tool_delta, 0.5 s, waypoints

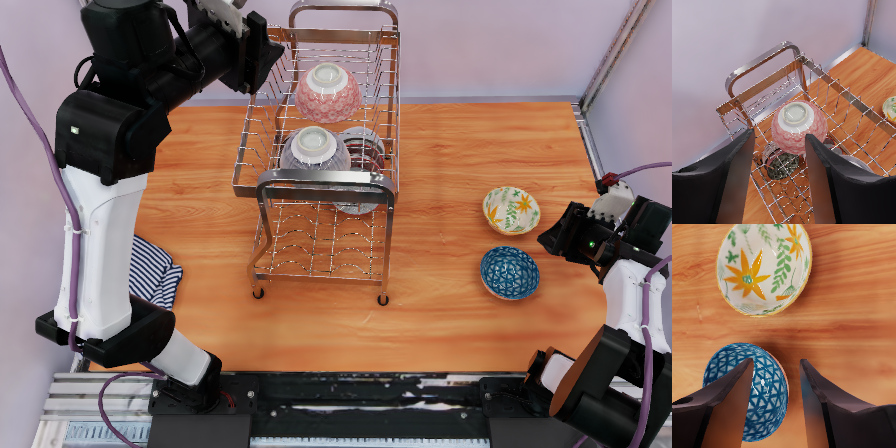R 396 842 459, -19 62 76, 94 33 -4, 35. L -101 408 515, 59 12 80, 77 21 -60, 42. Camera 962, -2 86 51, 100 3 0

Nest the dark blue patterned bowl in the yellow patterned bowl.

R457494470498496495501 L500500500500500500499
